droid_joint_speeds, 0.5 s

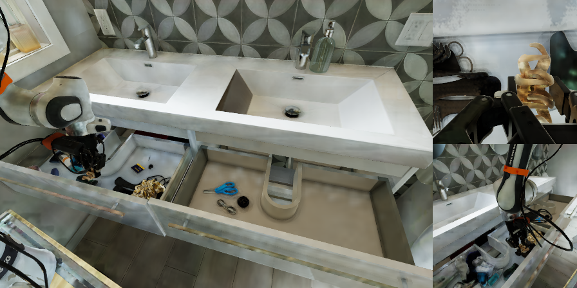R joints 16 21 9 -147 5 151 12, 307 162 -150, -33 -6 -94, -15 99 -1, 39. Camera 125 -499 450, 60 37 -71, 48 -88 -6

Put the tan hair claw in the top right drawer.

[-0.13, -0.05, -0.11, -0.05, -0.06, -0.01, -0.19, 1.00]
